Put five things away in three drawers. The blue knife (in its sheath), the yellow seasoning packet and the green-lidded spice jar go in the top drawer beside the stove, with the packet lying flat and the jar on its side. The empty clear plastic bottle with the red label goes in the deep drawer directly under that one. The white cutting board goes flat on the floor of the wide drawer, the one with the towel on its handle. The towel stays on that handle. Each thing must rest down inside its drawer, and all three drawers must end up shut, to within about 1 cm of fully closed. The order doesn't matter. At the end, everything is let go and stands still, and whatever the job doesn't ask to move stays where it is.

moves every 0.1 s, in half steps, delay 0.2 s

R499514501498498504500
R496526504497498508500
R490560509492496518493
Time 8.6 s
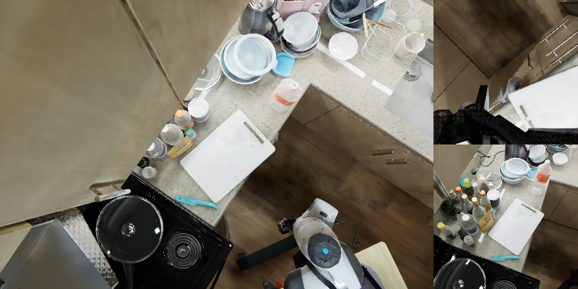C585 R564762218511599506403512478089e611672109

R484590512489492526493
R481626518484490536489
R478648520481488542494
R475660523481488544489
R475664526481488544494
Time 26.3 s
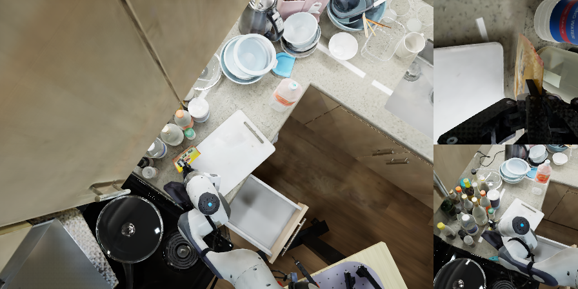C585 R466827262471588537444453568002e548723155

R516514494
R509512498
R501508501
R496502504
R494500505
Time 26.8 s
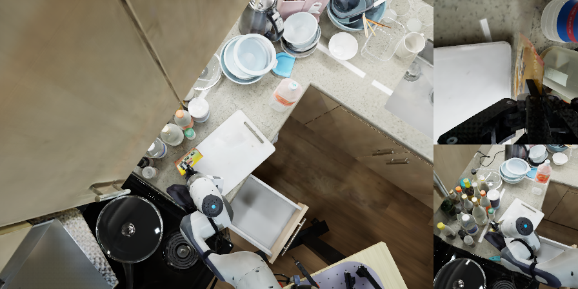C585 R468827260471589536443454568002e549720154

R494500505
R494500505
R494500505
R494500505
R494500505
R496500504
R498502504
R498504504
R500506503
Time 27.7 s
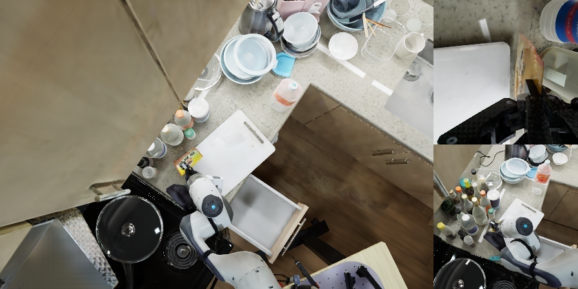C585 R468826260470588536443453568002e549720154

R500506503
R500506503
R500504503
hold
hold
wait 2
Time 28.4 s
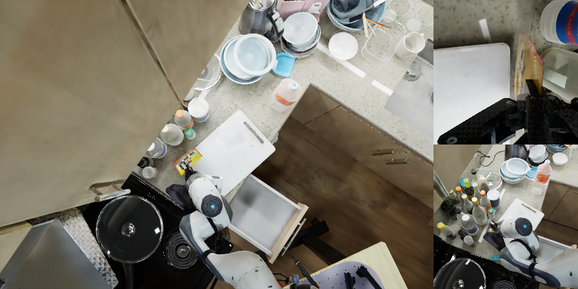C585 R467827260470588536443453567002e549720154

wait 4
R507488496
R512476492
R533454480494498497498
R554434464490498493498
R590422444481494485498
R622416426474492478498
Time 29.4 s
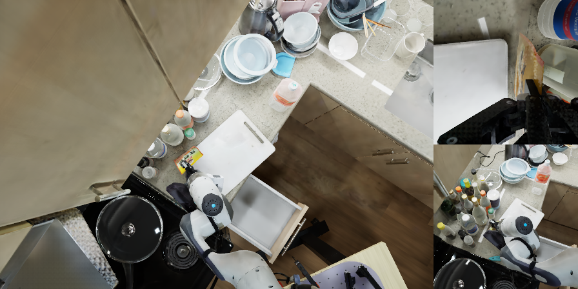C585 R469825261471589536444454568002e550719154

R650424411467488470498
R667432404462486464498
R674446397461484463498
R673456398461482463498
R669476397465480467498
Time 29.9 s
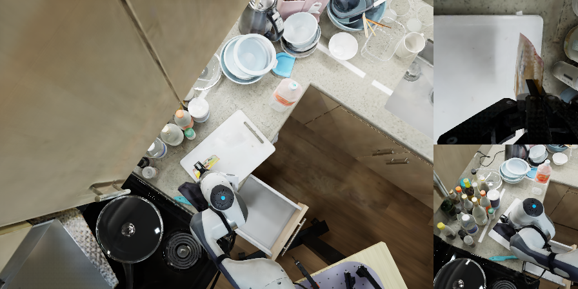C585 R489813254484597519437475573002e558704150

R663492399467478467498
R660514399471476472498
R657528399476476473498
R654538399477474475498
R653542397476474476498
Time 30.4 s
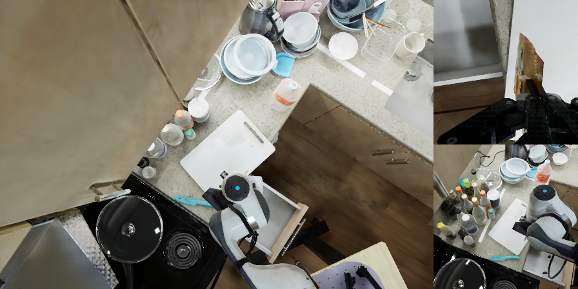C585 R518810240506600497428506569002e567694148

R642550394476476476498
R633556394476478476498
R616570390476482473498
R607582388474486472498
R588590395477488472498
